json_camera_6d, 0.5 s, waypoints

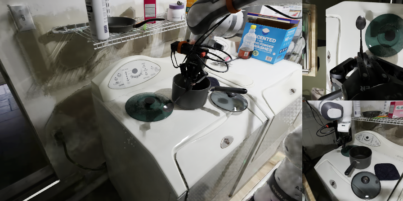R 160 -60 786, -15 88 45, -65 -43 63, 14. Camera 567, 1 -81 -58
{"arm": {"position": [0.160, -0.060, 0.786], "rotation": [-0.745, 0.196, -0.638, -0.650, -0.427, 0.628], "gripper": 0.014}}

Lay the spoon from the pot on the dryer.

{"arm": {"position": [0.145, 0.034, 0.800], "rotation": [-0.750, 0.066, -0.658, -0.606, -0.466, 0.645], "gripper": 0.000}}
